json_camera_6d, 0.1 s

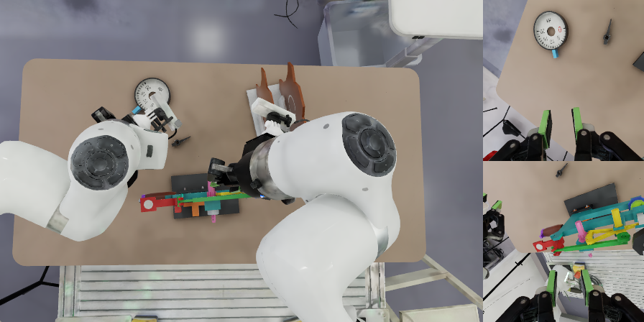R -30 42 644, -47 18 86, 86 31 41, 29. L -259 -61 759, -24 -19 95, 58 76 29, 25. Camera 1020, 6 -8 -99
{"right": {"position": [-0.030, 0.042, 0.644], "rotation": [0.192, -0.936, 0.296, 0.861, 0.305, 0.406], "gripper": 0.029}, "left": {"position": [-0.259, -0.061, 0.759], "rotation": [0.780, -0.621, 0.072, 0.579, 0.761, 0.295], "gripper": 0.025}}

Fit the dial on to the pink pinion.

{"right": {"position": [-0.036, 0.038, 0.671], "rotation": [0.099, -0.949, 0.299, 0.879, 0.224, 0.422], "gripper": 0.029}, "left": {"position": [-0.268, -0.086, 0.767], "rotation": [0.763, -0.642, 0.074, 0.619, 0.758, 0.205], "gripper": 0.025}}
